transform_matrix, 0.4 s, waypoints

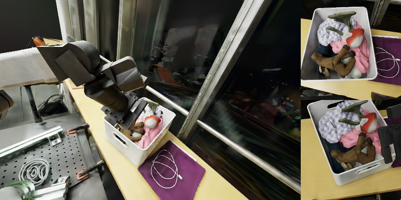R 436 -138 292, 64 26 -72, 36 -93 -2, 74. Camera 300 -398 566, 59 65 -49, 80 -56 21
matrix: 0.678 0.355 0.643 0.436 0.243 -0.935 0.260 -0.138 0.694 -0.020 -0.720 0.292; gripper: 0.074

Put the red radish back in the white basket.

matrix: 0.663 0.391 0.639 0.418 0.274 -0.920 0.279 -0.132 0.697 -0.010 -0.717 0.305
